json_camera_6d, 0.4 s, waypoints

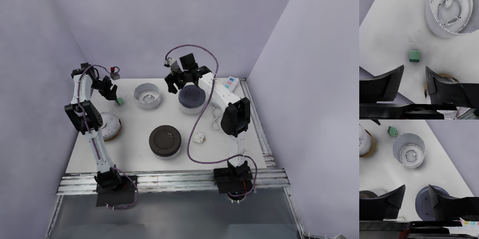R -39 -193 866, -67 -4 74, 51 -74 43, 70. L -424 -156 963, 41 9 91, 68 64 -37, 65. Camera 857, 2 -51 -86
{"right": {"position": [-0.039, -0.193, 0.866], "rotation": [-0.530, -0.667, -0.523, 0.514, -0.744, 0.427], "gripper": 0.070}, "left": {"position": [-0.424, -0.156, 0.963], "rotation": [0.610, -0.766, -0.203, 0.678, 0.637, -0.365], "gripper": 0.065}}

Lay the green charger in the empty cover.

{"right": {"position": [-0.039, -0.193, 0.866], "rotation": [-0.531, -0.667, -0.522, 0.514, -0.743, 0.427], "gripper": 0.069}, "left": {"position": [-0.415, -0.143, 1.025], "rotation": [0.608, -0.770, -0.195, 0.682, 0.632, -0.368], "gripper": 0.066}}
